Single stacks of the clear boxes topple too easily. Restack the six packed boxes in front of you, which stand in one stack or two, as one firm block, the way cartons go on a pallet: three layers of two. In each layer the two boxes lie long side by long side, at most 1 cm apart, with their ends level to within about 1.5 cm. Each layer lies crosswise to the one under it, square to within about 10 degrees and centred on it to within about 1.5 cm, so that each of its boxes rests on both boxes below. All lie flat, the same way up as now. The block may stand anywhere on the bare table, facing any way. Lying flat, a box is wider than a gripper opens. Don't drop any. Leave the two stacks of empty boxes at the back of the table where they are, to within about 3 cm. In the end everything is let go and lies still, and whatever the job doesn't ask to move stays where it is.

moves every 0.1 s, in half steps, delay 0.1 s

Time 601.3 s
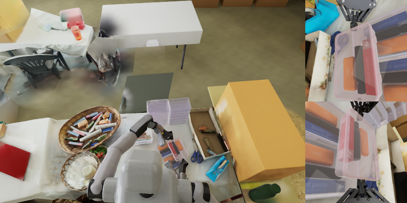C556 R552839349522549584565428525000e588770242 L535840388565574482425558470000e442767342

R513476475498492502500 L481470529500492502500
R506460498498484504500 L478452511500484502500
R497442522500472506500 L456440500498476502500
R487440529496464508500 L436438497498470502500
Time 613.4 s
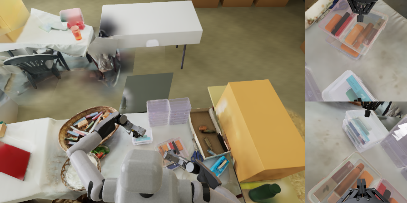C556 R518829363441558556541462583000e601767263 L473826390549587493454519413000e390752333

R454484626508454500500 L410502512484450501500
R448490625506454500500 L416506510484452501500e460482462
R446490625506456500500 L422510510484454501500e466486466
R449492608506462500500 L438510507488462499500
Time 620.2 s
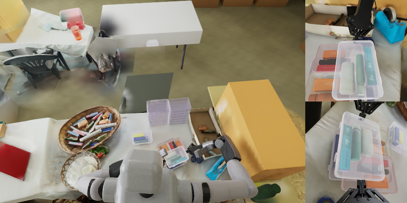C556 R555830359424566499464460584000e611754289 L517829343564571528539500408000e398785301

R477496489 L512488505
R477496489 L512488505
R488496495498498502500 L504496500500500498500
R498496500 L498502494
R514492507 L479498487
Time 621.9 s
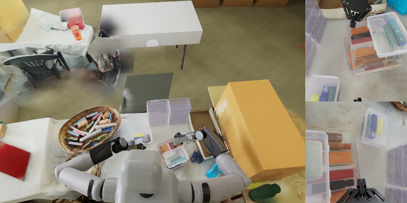C556 R530824382440577519478460589000e606759299 L480823367553582522524511403000e377759310

R400538555504514492500e430568553 L394546589507506518500
R402536555502514492500e423564556 L400544583507506518500
R402536551502514492500 L404544579505506516500
R418530544502510492500 L417536566505504514500
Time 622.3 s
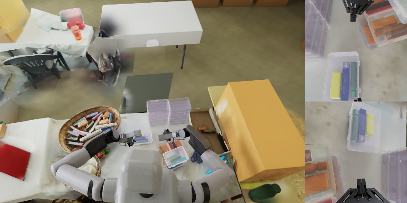C556 R512833393449581528485460590000e593771309 L459832383544587522516517403000e375753312

R432524535502508494500 L433530557505502512500
R455516528502508496500 L460520538502502506500
R467510518500504498500 L471514527502502504500
R486504511 L487508513
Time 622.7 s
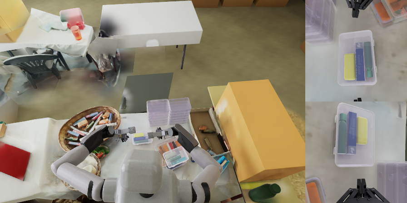C556 R500838400455583531489460591000e582776317 L447837393539589524512521403000e375752315

R494500504 L496502504
hold
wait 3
R504514504 L510516504
R508528504 L516530503
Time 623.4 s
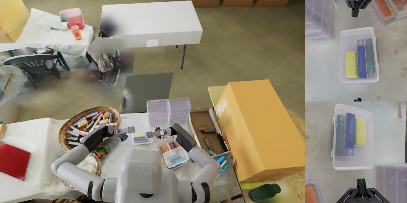C556 R499838401455583532489459591000e580776318 L446838394538589524512521403000e376753315

R502550500 L520550501
R492564496 L518564499
R476548491 L526548499
R465526490 L534526500
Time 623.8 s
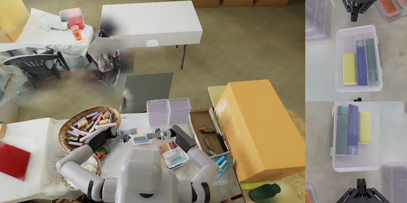C556 R498848401455583532489459591000e577778318 L450847395538589524511521403000e380757318

R459504490500496502500 L538504502500500498500
R463496486500494504500 L536494498500502496500
R469494485500494504500 L532490499502504494500
R471494487500496504500 L530492497502504494500
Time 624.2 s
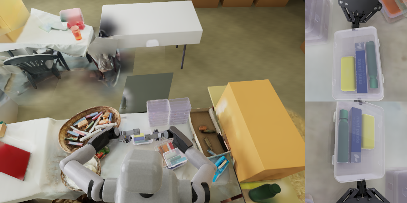C556 R495850401456584532489459591000e574779318 L453850395537590524512521403000e382760320

R471494485498496504500 L530492497502504494500
R471494485498494504500 L530490497500504494500
R471494485498494504500 L530490497500504494500
R473494485500494506500 L530492497502504494500
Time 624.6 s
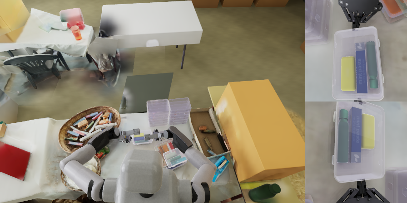C556 R495850401456584532489459591000e574779318 L453850396537590524513521403000e382760320

R473494485500494506500 L530492497502504494500
R473494485498494504500 L530490495500504494500
R473494485498494504500 L530490495500504494500
R471494487498496506500 L530492495500504494500
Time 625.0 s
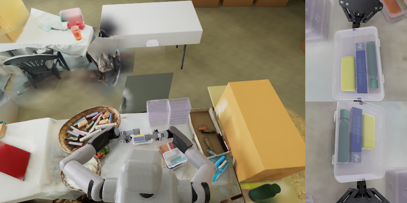C556 R495850401456584532489459591000e574779318 L453850396537590524513521403000e382760320

R471494487500496506500 L530492495502504494500
R473494487500496504500 L530490495502504494500
R473494485498494504500 L530490495500506494500
R471494485498494506500 L530490495500506494500
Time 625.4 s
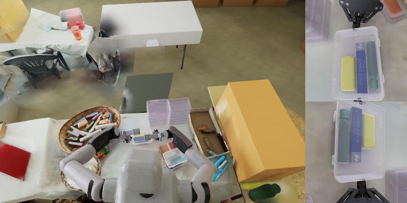C556 R495850401456584533489459591000e574779318 L453850396537590525513521403000e382760319

R471492487498494506500 L530490497502504494500
R473492487498496506500 L530490497502504494500
R473492487498496504500 L530490497500504494500
R473494487500496504500 L530490495500504494500
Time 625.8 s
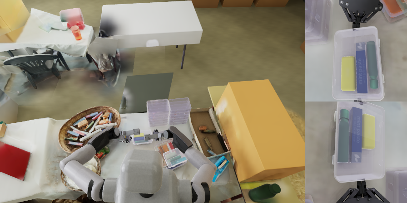C556 R495850401456584532489459591000e574779318 L453850396537590524513521403000e382760319

R475478487500494506500 L534476494502504492500
R477464485500492506500 L536462494502504492500
R485438487500490506500 L544436490502502490500
R493420488500488506500 L549418488503498488500
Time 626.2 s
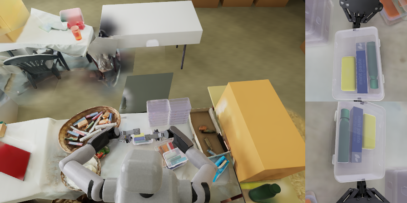C556 R496847400456584531487460591000e577778318 L454847395537590524513520403000e381759319

R515410483500486506500 L571406479505496484500
R535406476500484506500 L589402468505496482500
R555418469500482504500 L608414457505496482500
R563430467502480504500 L618426452505496482500
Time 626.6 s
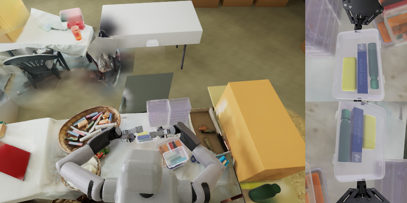C556 R507829397453584527480460589000e588771315 L466829390542586529523521405000e380759317

R576460460500482504500 L632452444505496482500e538560496
R584480458500484504500 L640470443505494480500e554578493
R584496454498484504500 L639482439503496480500
R578498454498484504500 L631484442505496482500
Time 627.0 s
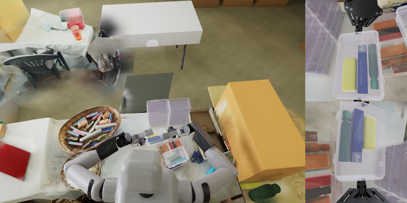C556 R525824393451584524472459587000e599764308 L485825381545582535531522408000e386768316

R560500461498486504500 L614484451505496482500
R546504466496488504500 L598484457503498484500
R523502473496490504500 L571484473501500488500
R509502478498492504500 L555484481501500488500
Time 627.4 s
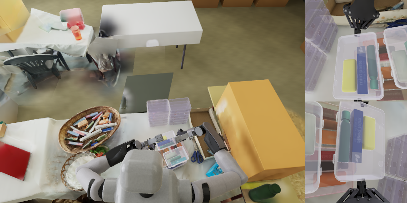C556 R541825388450584520466459585000e605758302 L502826373548579538537522409000e397779313

R489498482498494506500 L536484492504500492500
R479498485498496506500 L524484497502502494500
R475498487498496506500 L518484499502502494500
R473496487498496506500 L518484501504502494500
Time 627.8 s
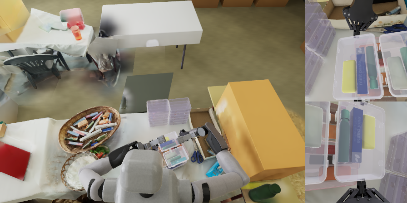C556 R544825387450584519465460585000e606757300 L505826371549578539537521410000e400782312

R473496487498494506500 L518484501504502494500
R473496487498494506500 L518484499502502494500
R473496487498494506500 L518484499502502494500
R473496487498496506500 L518484501502502494500
R473500485500496506500 L520490499502502494500
R475506483500494506500 L520496495502502494500
R477512479498492504500 L522500491504500492500
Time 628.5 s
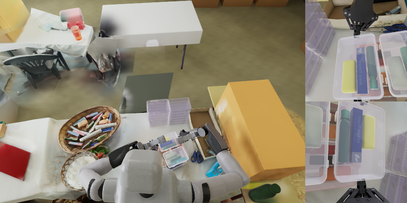C556 R544826386449584520466459585000e606757300 L505827371549578539537521410000e400782312

R477516477498492504500 L524502489504500492500
R477514475498494506500 L523500487502500494500
R477510477498494506500 L524494489
R477504481498494506500 L522488493502502494500e502498508
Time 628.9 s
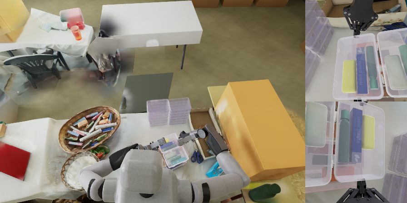C556 R545828385449584520465459584000e607757299 L506829369549577540539522410000e400783310

R473500483496494506500 L520486497502502494500e500496510
R473500483496494504500 L518486499502504494500
R471498485498494506500 L516486499502502494500
R469498485498494506500 L514486501
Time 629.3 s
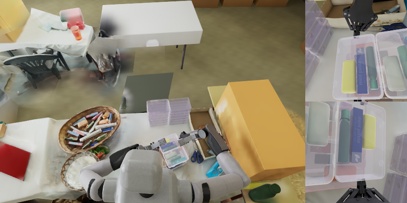C556 R545829384450584519464460584000e607757299 L507829369549577540538522410000e400783311

R469498485498494506500 L514486501
R471498485498494506500 L516486499
R471498485498494506500 L516486499
R484498493500496504500 L506494496500502496500
R496498500500498502500 L496500492498500498500
R512494505 L481494487
R531490515 L465490482
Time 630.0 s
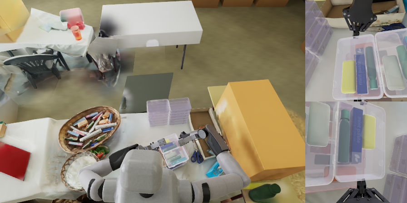C556 R545829384449584518464459584000e607757299 L506829368550577539538521410000e399782310

R531468515 L465470488
R521442511 L480450491
R510422510502502500540 L492426496502500500540
R508414508502500500540 L492416500502500500540e495484522
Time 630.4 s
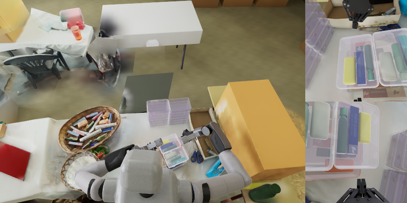C556 R550821386448584517464460585005e608754299 L501822365550578539539520410005e394780309

R506430506502500500540 L496430504502500498540e495484524
R506450506502500500540 L494450508504500500540
R502476502502500500528 L494476504502500502528
R500490504502500500513e504486500 L496490506504500502513
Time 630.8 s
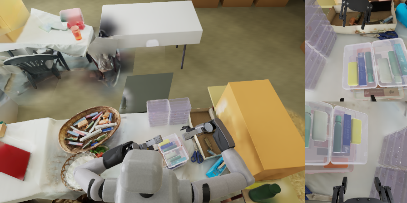C556 R551810387448584518464460584062e610751299 L500810365551577539538520410062e394777313

Re504488502
hold
hold
hold
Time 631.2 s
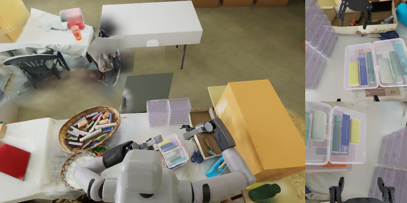C556 R551809387448584518464460584069e610749299 L500809365550577539538521410069e393776314

hold
hold
hold
hold
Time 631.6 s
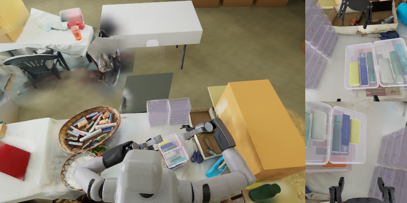C556 R551809387448584518464459584069e610749299 L500809365550577539538521410069e393776314

hold
hold
hold
hold
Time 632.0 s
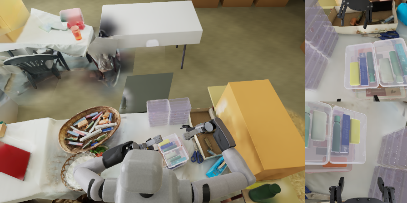C556 R551809387448584518464460584069e610749299 L500809365550577539538521410069e393776314

hold
hold
hold
hold
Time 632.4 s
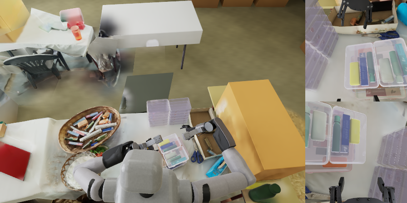C556 R551809387448584518464460584069e610749299 L500809365550577540538521410069e393776314

done
